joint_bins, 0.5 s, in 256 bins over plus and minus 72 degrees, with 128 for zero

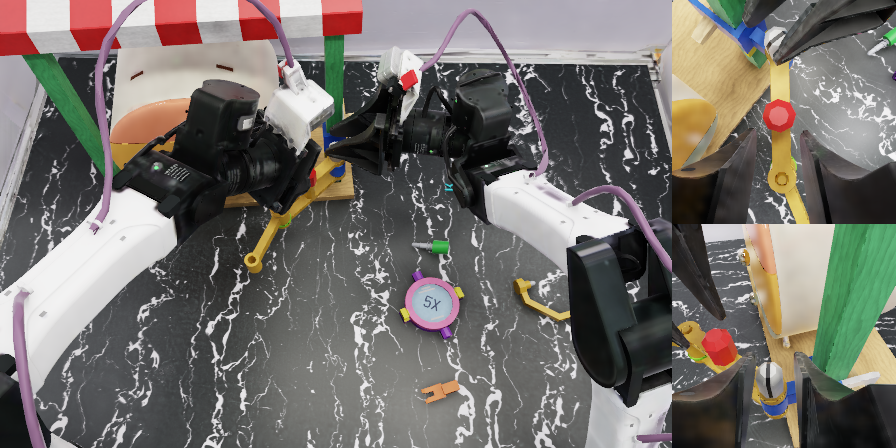R joints 20 120 80 36 -60 0, 452 19 190, 16 99 -5, 99 -16 -3, 30. L joints -26 96 79 -24 14 13, 394 73 188, 57 -54 -62, -70 -71 -2, 33. Camera -7 10 853, 44 1 -90, 3 -100 0

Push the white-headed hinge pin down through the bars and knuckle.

128 128 128 129 128 129 0 129 125 129 123 128 129 93
